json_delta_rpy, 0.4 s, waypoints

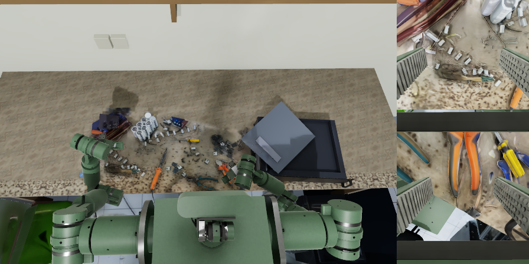R 266 -159 77, 4 3 -100, 53 -85 0, 76. L 393 435 191, 28 0 -96, 0 -100 0, 85. Camera -2 45 1283, 39 -3 -92, -2 -100 2

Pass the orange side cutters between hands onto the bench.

{"right": {"position": {"x": 2.7, "y": -2.5, "z": -60.1}, "rotation": {"roll": -0.1, "pitch": -0.1, "yaw": 1.5}}}
